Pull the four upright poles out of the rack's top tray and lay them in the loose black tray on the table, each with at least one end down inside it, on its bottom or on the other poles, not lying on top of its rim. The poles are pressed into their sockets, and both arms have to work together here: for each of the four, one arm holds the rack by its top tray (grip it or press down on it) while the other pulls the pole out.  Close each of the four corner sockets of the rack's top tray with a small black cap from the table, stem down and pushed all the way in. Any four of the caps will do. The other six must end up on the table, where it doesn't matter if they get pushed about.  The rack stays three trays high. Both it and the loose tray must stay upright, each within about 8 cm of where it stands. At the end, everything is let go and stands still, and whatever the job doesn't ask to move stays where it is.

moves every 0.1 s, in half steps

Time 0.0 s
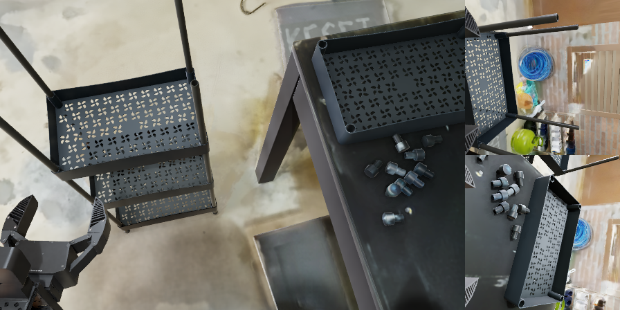C570 R603658297459556572586498550094e585642181 L436665299504531595600498497095e437638155

R488500503500498500460 L501508512500500500460
R474498507502498502460 L503518524498500498460
R443498515504494504460 L507542550494498496460e461538554
R421496520506492506467e503490486 L510558573492496496460e454550580
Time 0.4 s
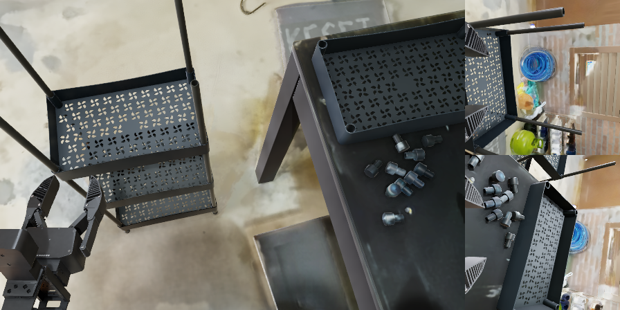C570 R598658298458555572586498552058e584642181 L437669304503532595600496498058e435642160

R392496526508490506484e505486484 L517572595490498497460
R378502526506488506492 L518580609488498495460
R366500529506486508500 L518582615484500497465e485554635
R368498531508488508500e508502508 L516582615478502499479e476538643
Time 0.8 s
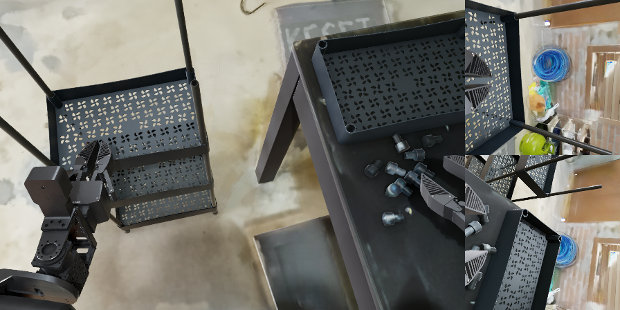C570 R572658305450548572582499558043e583642181 L441687326503543590600493500004e431654187

R366498533510488509500e519500513 L514582615470506504493
R366506527506486508500 L516580617464506506500
R366508529506488508500 L514568607462508508500
R366508533508490508500 L513560595459510510500e487472672
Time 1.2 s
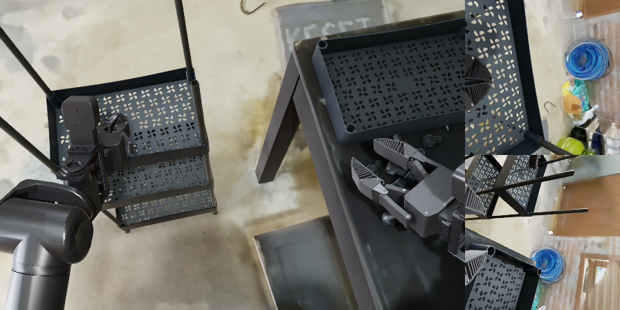C570 R547659312443542571578500563043e585644186 L444703347505565575600497496000e430656217

R366514533508490508500e513520551 L506540568470508508500e483466629
R368516535506490508500e517522559 L498522546482506507500
R370524533504490504500 L497514518490502503500
R370524535506492504500 L500508504
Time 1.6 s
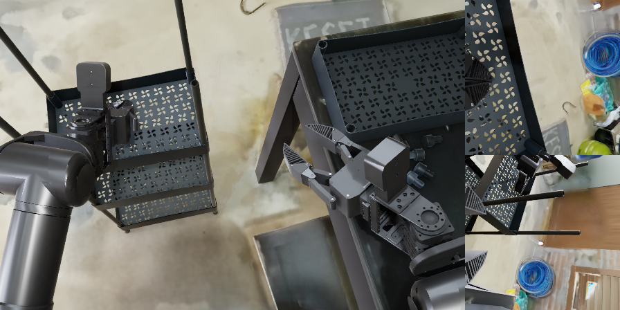C570 R522663319438537569575500567043e584650197 L444707355505574567600500493000e428651234

R372528535506494506500 L502506498
R374532535506496506500e470526567 L500506496e484494503
R388532530504496504500e480520565 L500506498e480494503
R405532525502494502500 L494506500
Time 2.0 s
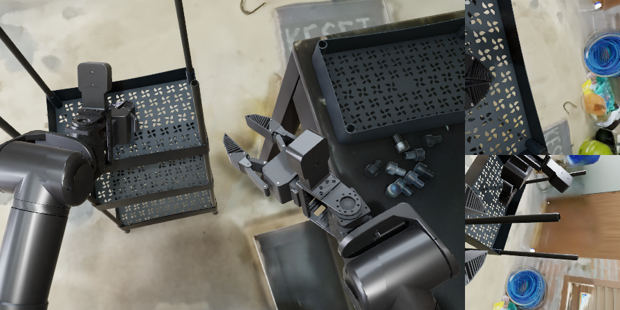C570 R499669326436532569573500568043e578654209 L444707355504574567600501493000e426650235

R435522519
R457512512
R482504507e511500523
R492500502e519498515
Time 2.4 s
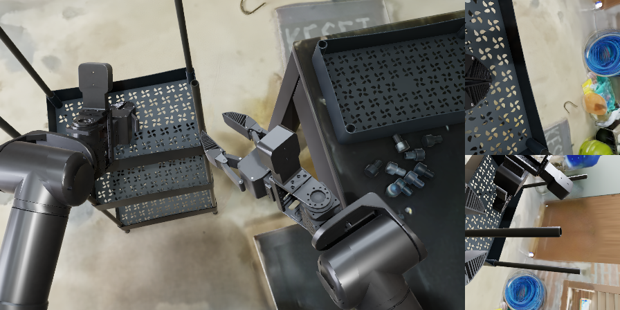C570 R492671329435532569573500569043e575656214 L445708355505574567600500493000e426650235

hold
hold
hold
hold
R491500510 L498512492
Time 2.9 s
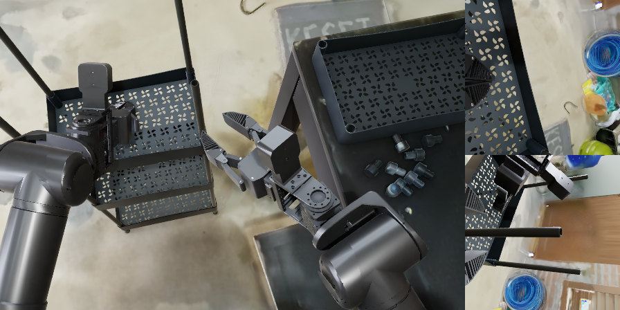C570 R492671329435532569572500569043e576656215 L444708355505574567600500493000e426650234

R485500519502500500500 L499522486
R470500534 L499538476
R460502544e491502560 L499542474
R464502536e501498560 L499538478
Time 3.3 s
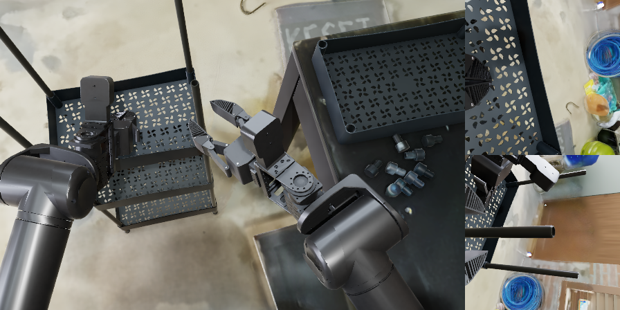C570 R486672335435531569573500569043e574656222 L444714351504574567600500493000e425651231

R477504527 L501528484e487500489
R485504513502500500460 L501518488e484496495
R494500506502500500460 L497516490
R498502500500500500467e515496513 L498510494
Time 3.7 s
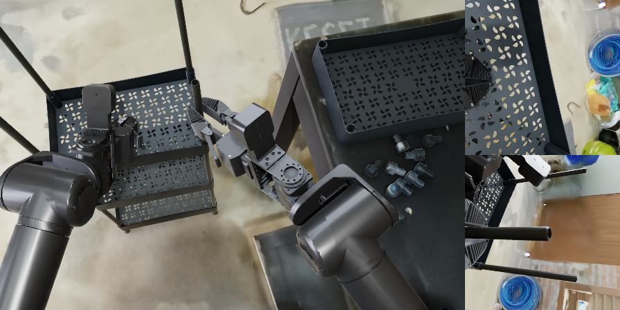C570 R483672338435530569573499569013e574656227 L444716350505574567600500493000e424651230

R498500500500500500487e515496513 L500510492
R498500500500498500489 L500510492
R498500500500500500489 L500510492
R500500500500500500489 L500510492
